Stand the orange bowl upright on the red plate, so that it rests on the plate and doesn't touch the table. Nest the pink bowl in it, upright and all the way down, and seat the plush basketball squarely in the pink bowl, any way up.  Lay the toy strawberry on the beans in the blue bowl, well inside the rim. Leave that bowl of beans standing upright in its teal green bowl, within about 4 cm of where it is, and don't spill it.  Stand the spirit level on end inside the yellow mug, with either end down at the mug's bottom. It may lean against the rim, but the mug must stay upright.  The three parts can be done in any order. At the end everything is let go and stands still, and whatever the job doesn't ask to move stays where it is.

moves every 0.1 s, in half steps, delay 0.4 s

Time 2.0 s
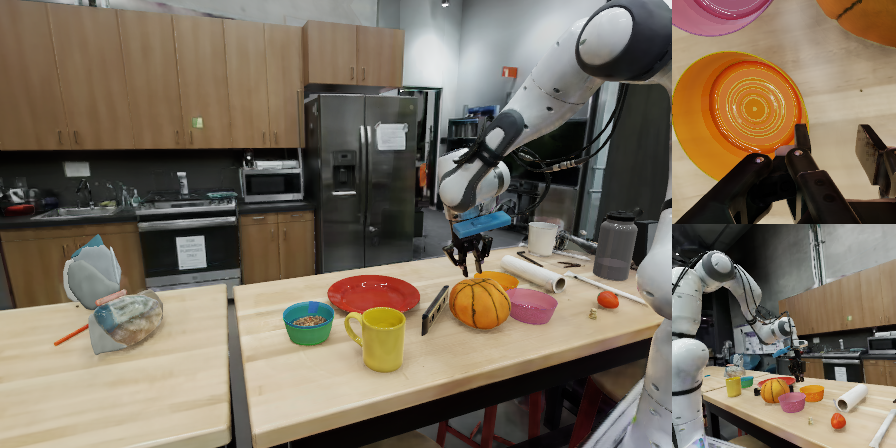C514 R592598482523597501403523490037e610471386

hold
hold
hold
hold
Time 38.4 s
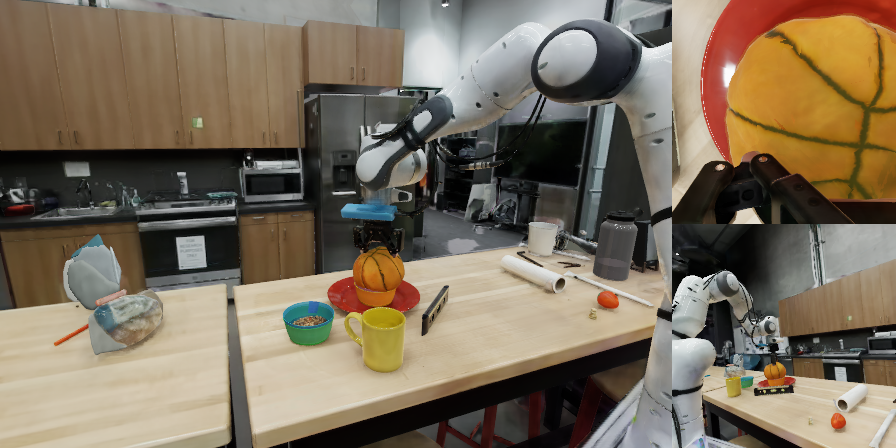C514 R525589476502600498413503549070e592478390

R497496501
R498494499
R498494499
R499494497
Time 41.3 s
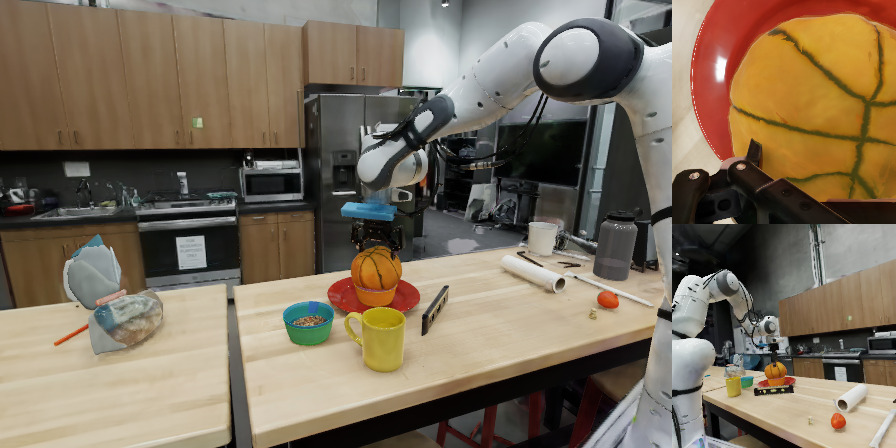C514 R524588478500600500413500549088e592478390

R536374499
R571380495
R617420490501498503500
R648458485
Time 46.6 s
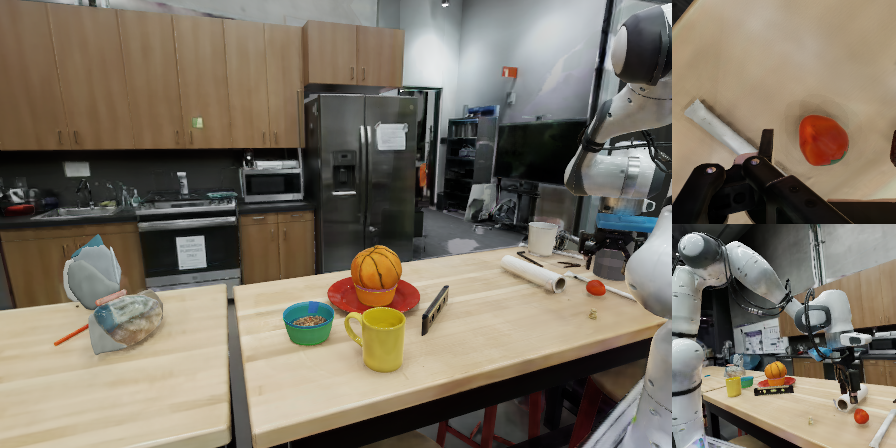C514 R681597477499600504410497544077e627471387

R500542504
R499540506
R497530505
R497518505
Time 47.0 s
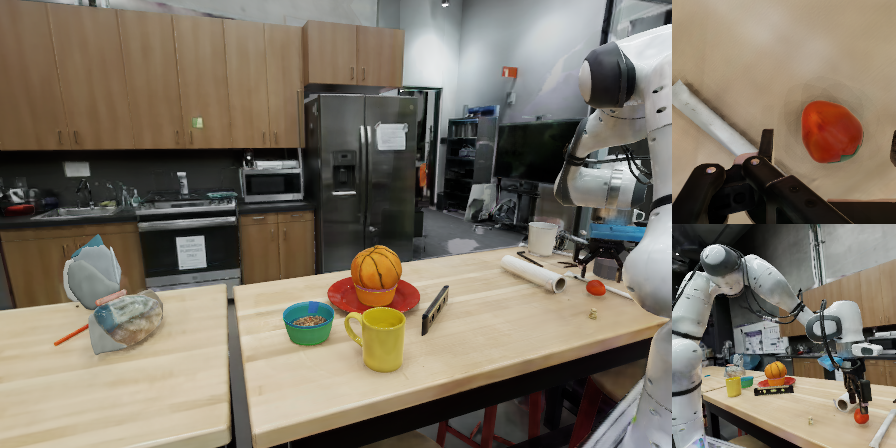C514 R682606480500600500410500544077e625477398

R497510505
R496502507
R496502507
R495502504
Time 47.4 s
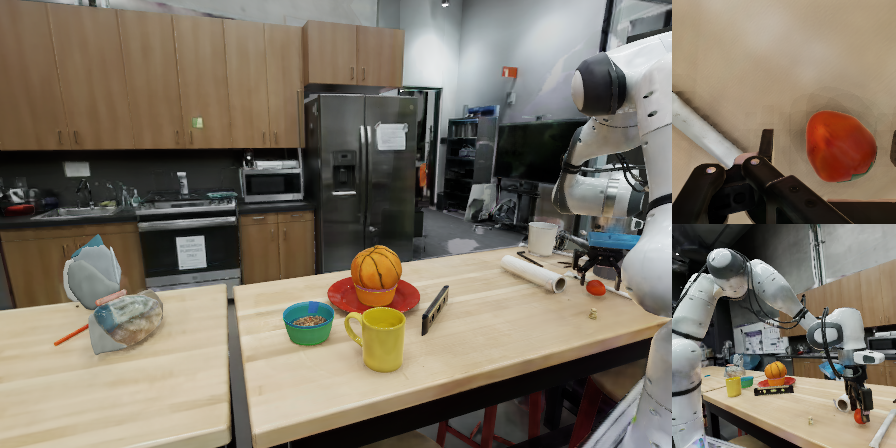C514 R682611480500600500410500544077e625479401

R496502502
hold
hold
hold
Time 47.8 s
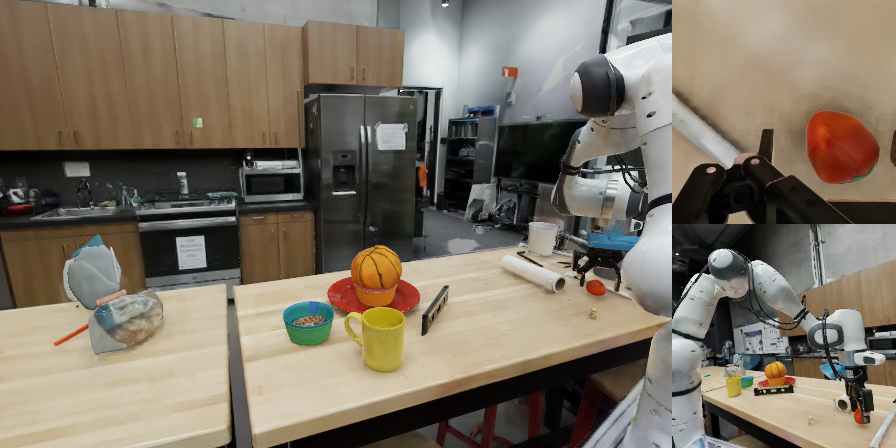C514 R682611481500600500410500544077e625479402

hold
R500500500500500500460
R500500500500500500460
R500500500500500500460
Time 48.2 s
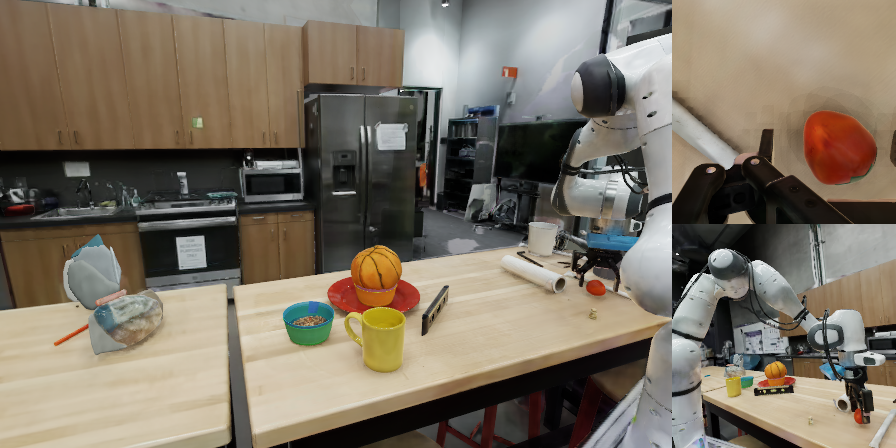C514 R682612481499600500410499544077e625479402

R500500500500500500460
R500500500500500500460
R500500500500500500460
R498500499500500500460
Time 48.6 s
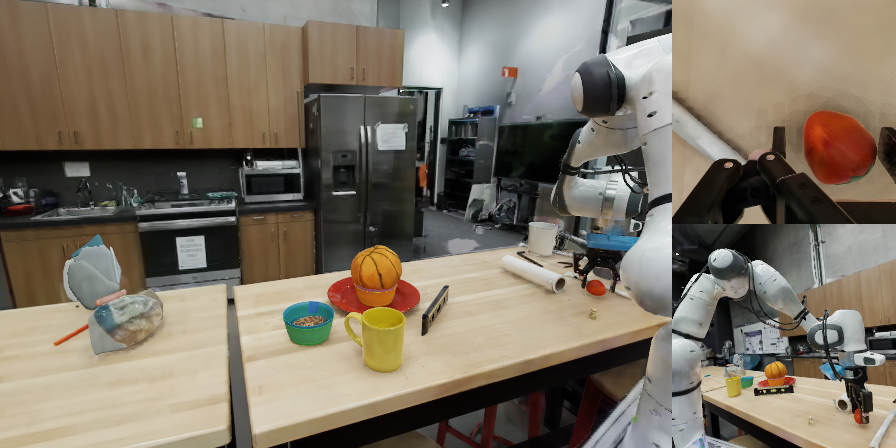C514 R682612481499600500410499544053e625479402

R498478499500500500460
R498456499
R486416496
R472380488
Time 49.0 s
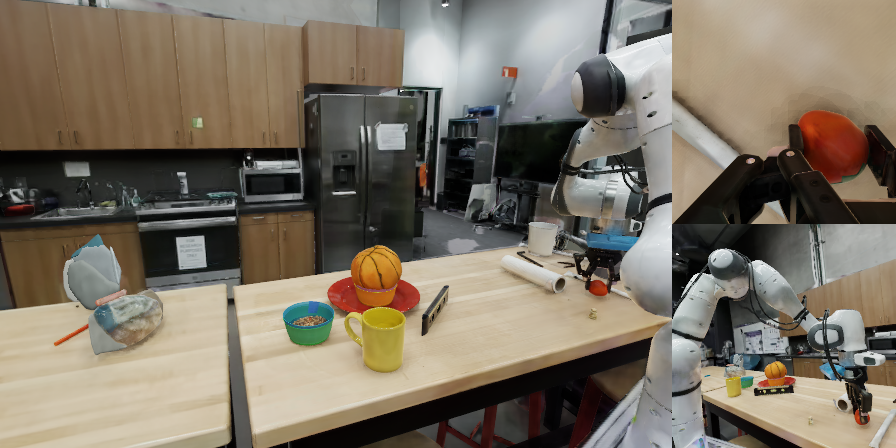C514 R682612481499600500410499544044e625479402

R430368473497500501490
R392370462
R358394448
R338420435498500503490
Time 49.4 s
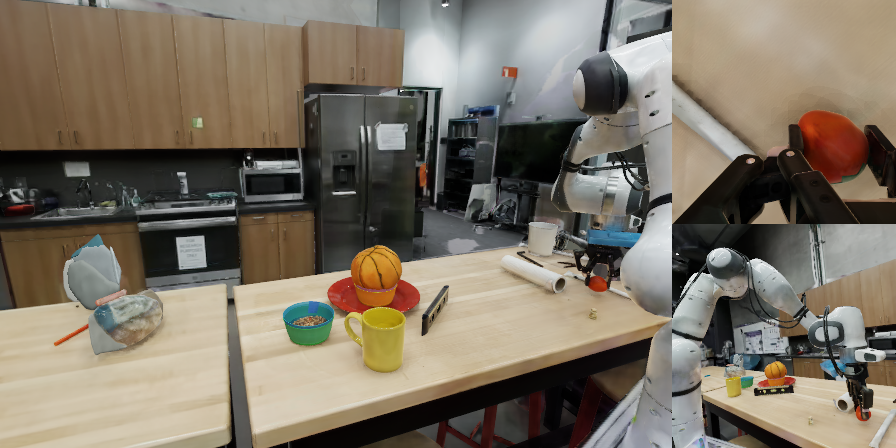C514 R682605483500600501410500543044e625477397

R331444427
R330456426
R330464426498500503490
R333468428
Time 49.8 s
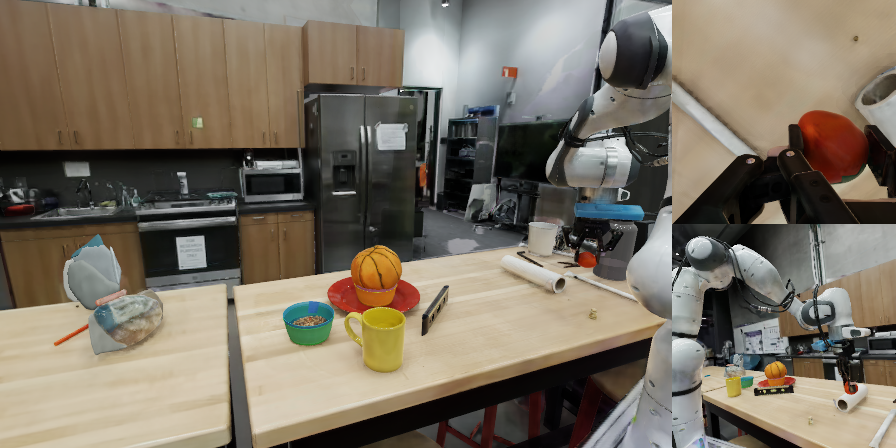C514 R667588482501600501409500542044e626470383

R338472428
R342474428496500500490
R344478429
R347480432
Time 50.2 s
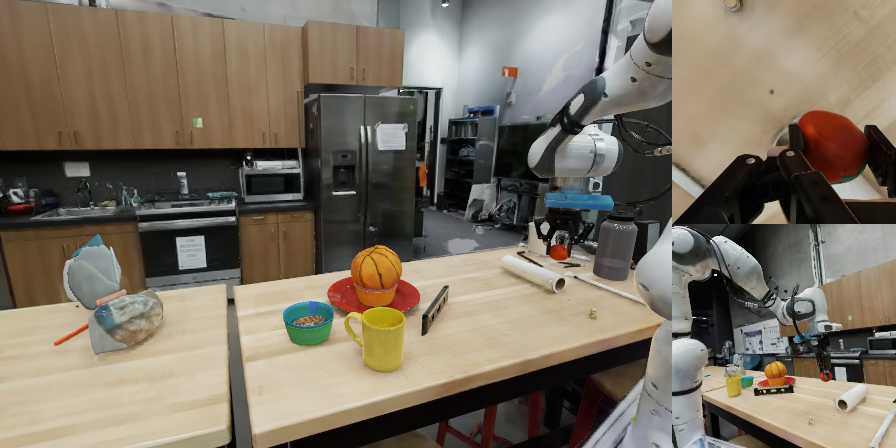C514 R642582476499600502409499541044e628466368

R348484434498500496490
R351486436
R352488435
R353488437
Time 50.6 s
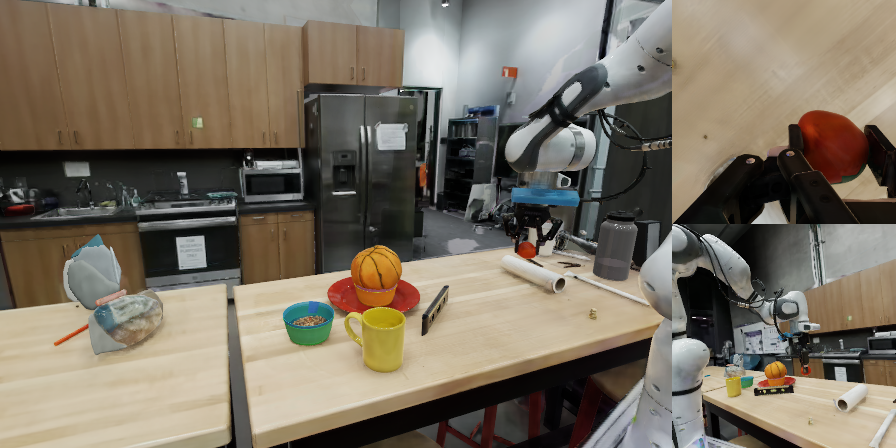C514 R616578470498600501408497539044e628465361

R353490437497502498490
R352490439
R353488442
R351488448495502497490
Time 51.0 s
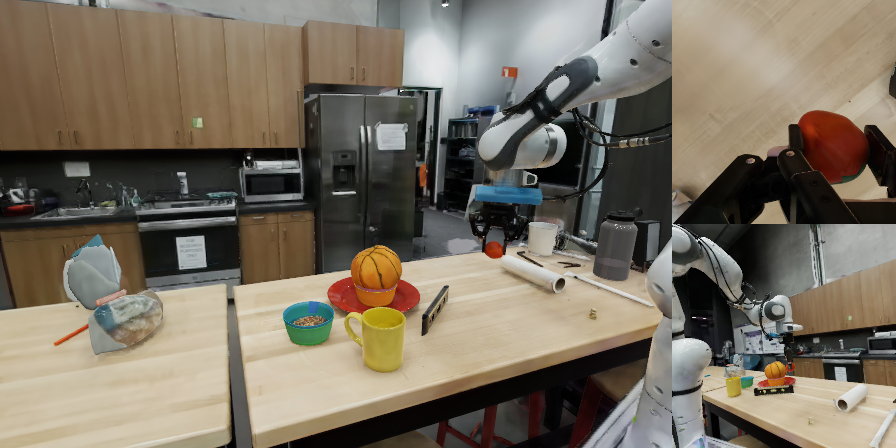C514 R592576464499600502407498538044e627465358

R350488454495502497490
R346492459495502497490
R345496461493504496490
R344500463494504494490
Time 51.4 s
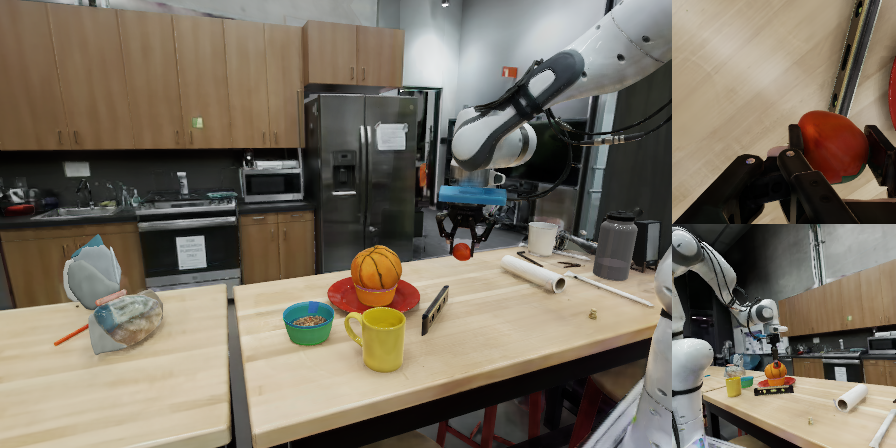C514 R569574456498600503407497536044e623464358

R343502464494504494490
R343504464494504494490
R343508464494504494490
R342510466494504494490
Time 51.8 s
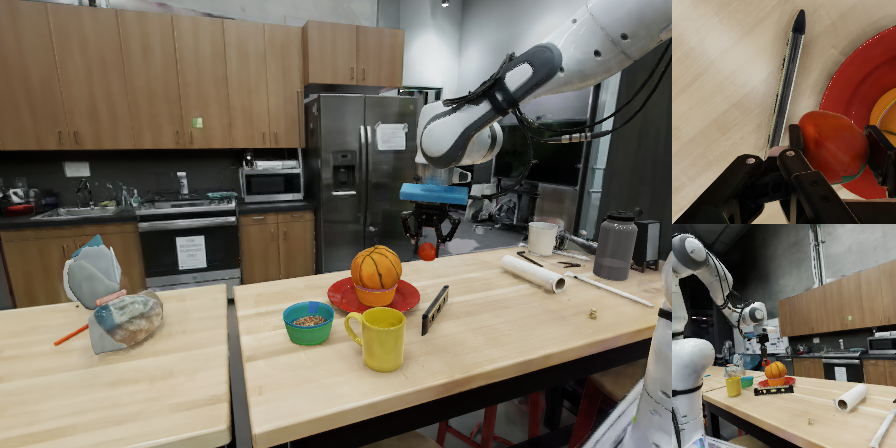C514 R545572450497600503406496535044e617465361

R341514468494504494490
R343520469494504494490
R344530472495504492490
R345540473495504492490
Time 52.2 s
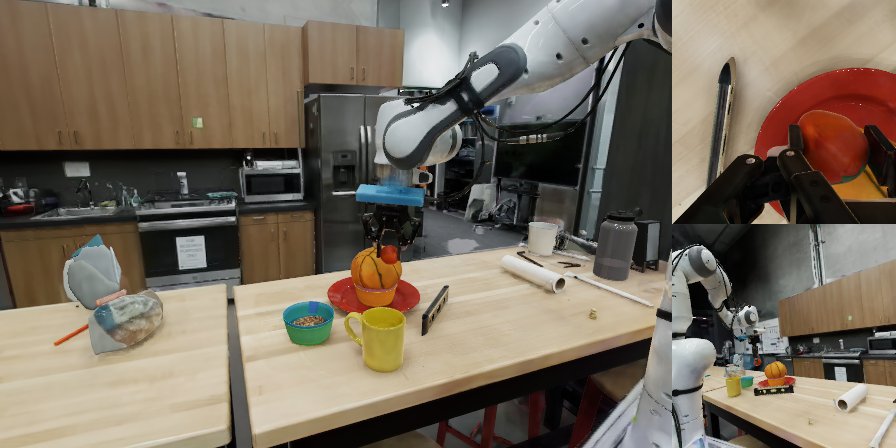C514 R521572444497600503406496534044e607467368

R361564478498504492490
R376586484499502490490
R417598493502502489490
R449600503504502490490
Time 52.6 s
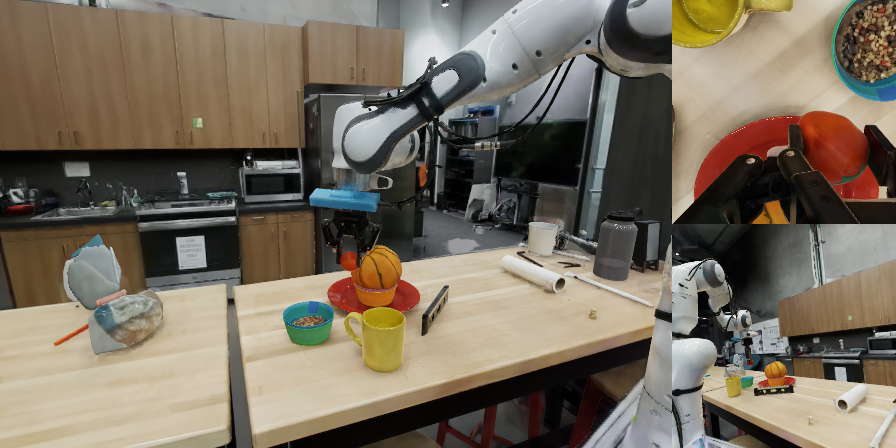C514 R497575438495600500406495533044e595472375

R475570510504504493490
R492538514504504493490
R498510511506504494490
R501496510506504494490
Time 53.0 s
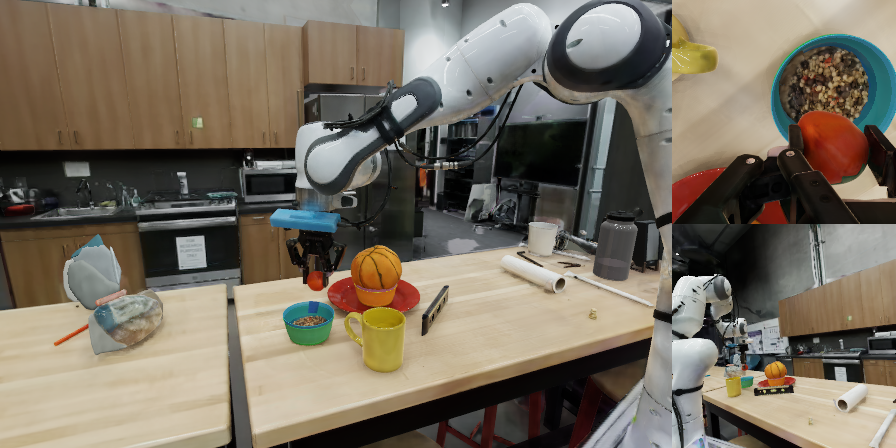C514 R482587434497600498405498532044e583479381

R505494508506504494490
R507498507506504494490
R508500502503502495490
R507502500
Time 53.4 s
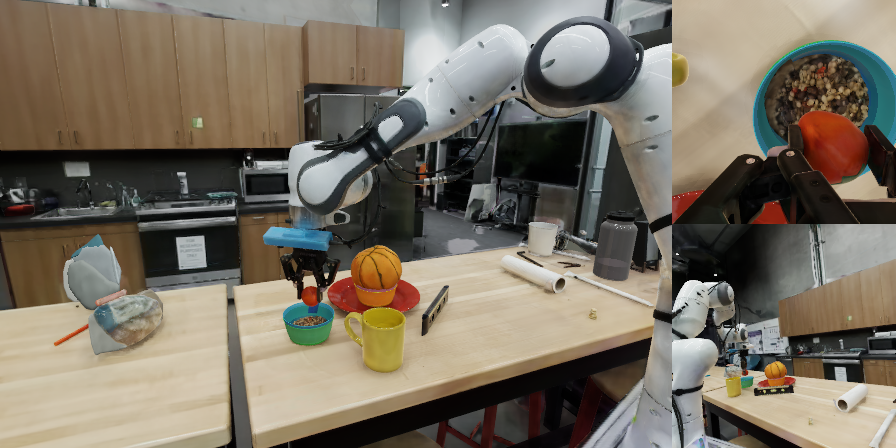C514 R480592435497600498405498533044e579482384

R506502499
R504500500
hold
hold
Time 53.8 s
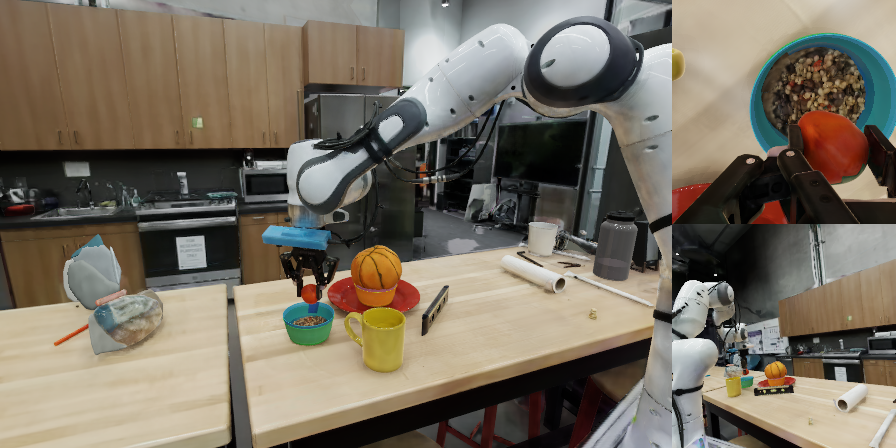C514 R480592436499600500406499534044e579482383

hold
hold
hold
R494518494
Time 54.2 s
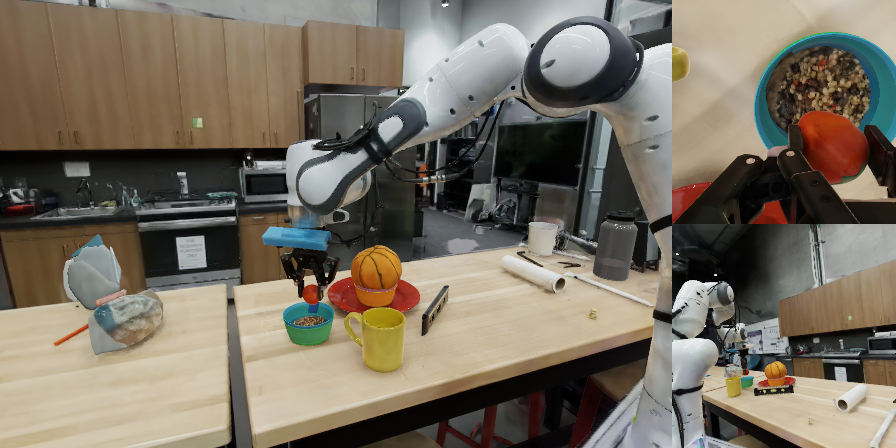C514 R481592436500600500406500534044e579482383

R489532491
R489534491
R489540495
R490538501
R490536505
R491532506
R491530504
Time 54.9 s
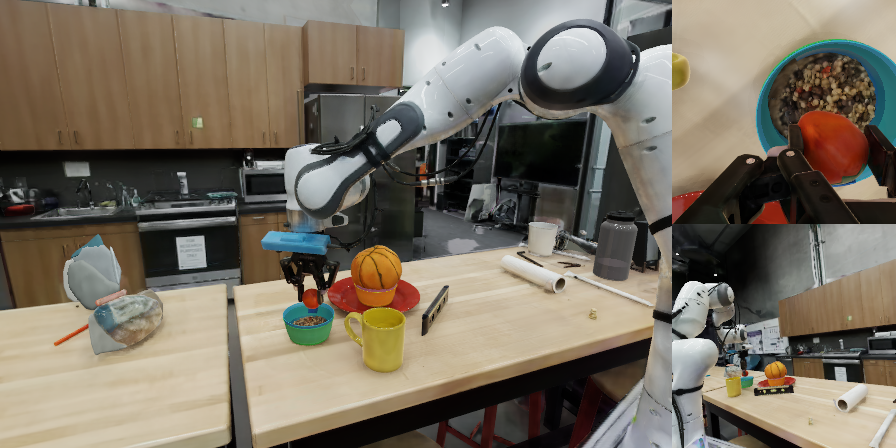C514 R481595434501600499406501533044e578483384

R491526504
R492526502
R493526503
R493520503
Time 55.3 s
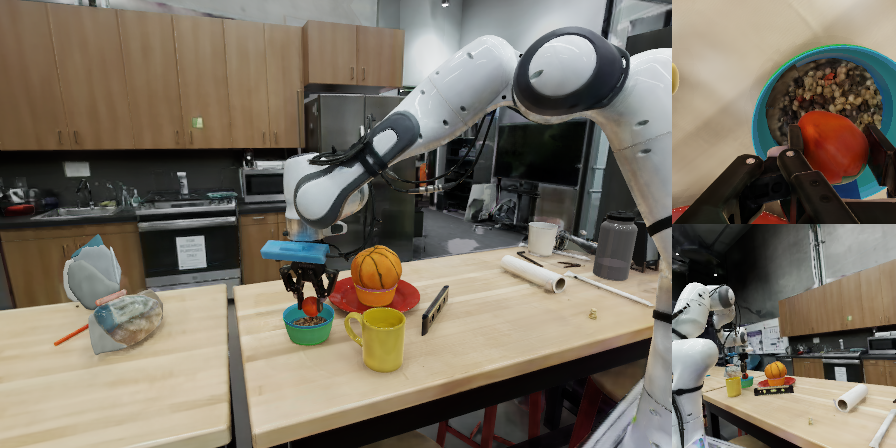C514 R480600434501600499406502533044e576485385

R493514503
R493508503
R493506503
R495504504
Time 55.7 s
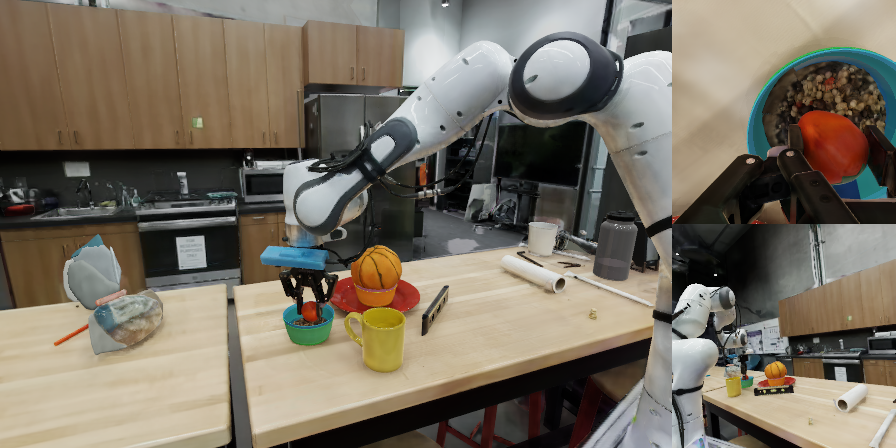C514 R480603434501600499406502533044e575486385

R495504504
R497506501
R500506500
R502504497
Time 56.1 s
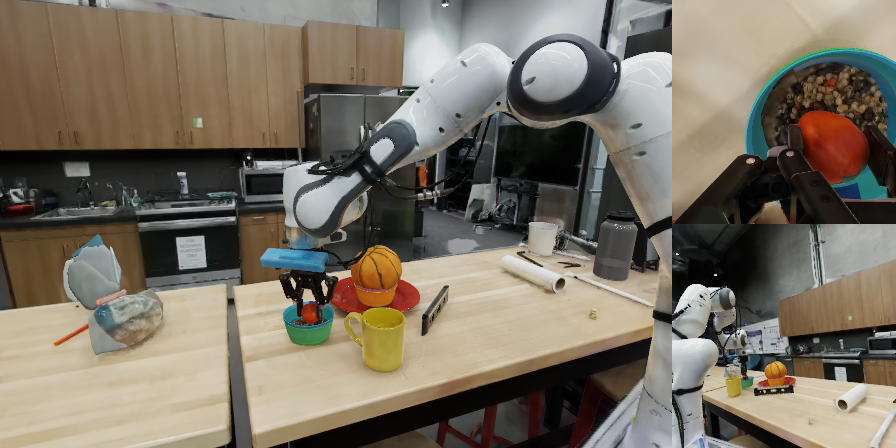C514 R480603435501600499406501533044e575486385

R504502498
R504500498
R504498498
R504498498
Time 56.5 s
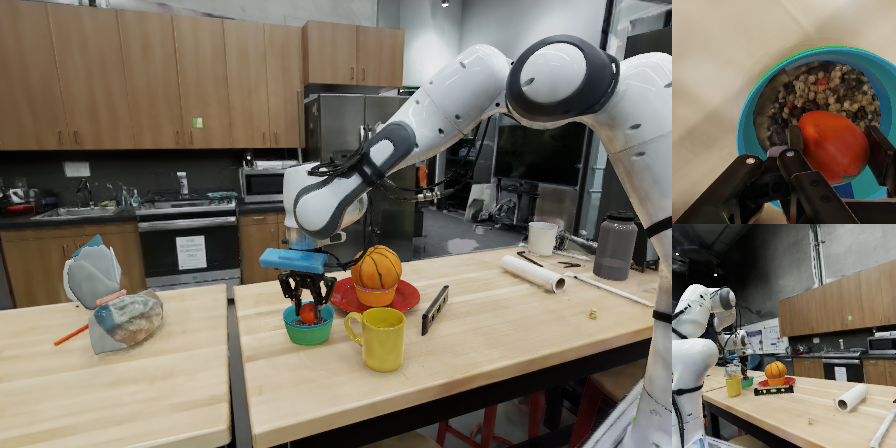C514 R479604435499600500406500534044e574486386

R504498498
R504498498
R504498498
R504498498501500498526
R504498498501500498526
R504498498501500498526
R503496499500500500519
